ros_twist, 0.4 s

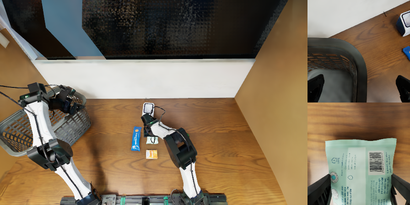R 399 -46 32, 33 1 -94, 1 -100 -1, 68. L 451 397 314, 60 -37 -71, -52 -85 0, 97. Camera -49 -47 916, 64 -1 -77, -2 -100 0

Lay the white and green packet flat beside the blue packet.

right_twist: {linear: {x: 0.000, y: -0.001, z: -0.001}, angular: {x: -0.01, y: -0.01, z: 0.00}}
right_gripper: {position: 0.058}
left_twist: {linear: {x: 0.000, y: 0.002, z: 0.002}, angular: {x: 0.02, y: 0.00, z: 0.00}}
left_gripper: {position: 0.097}
